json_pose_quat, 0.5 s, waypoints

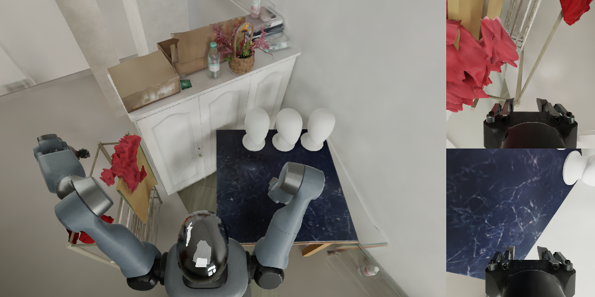R 375 -499 209, 24 -65 -72, 58 -50 64, 44. L 480 588 419, 46 17 -87, -36 93 -1, 44. Camera -109 -36 1384, 55 -3 -83, -2 -100 2
{"right": {"position": [0.375, -0.499, 0.209], "rotation": [0.374, 0.866, 0.333, -0.005], "gripper": 0.044}, "left": {"position": [0.480, 0.588, 0.419], "rotation": [0.251, -0.179, 0.950, 0.043], "gripper": 0.044}}

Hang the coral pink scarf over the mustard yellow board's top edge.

{"right": {"position": [0.375, -0.499, 0.210], "rotation": [0.369, 0.868, 0.332, -0.004], "gripper": 0.045}, "left": {"position": [0.467, 0.588, 0.443], "rotation": [0.259, -0.173, 0.947, 0.080], "gripper": 0.045}}
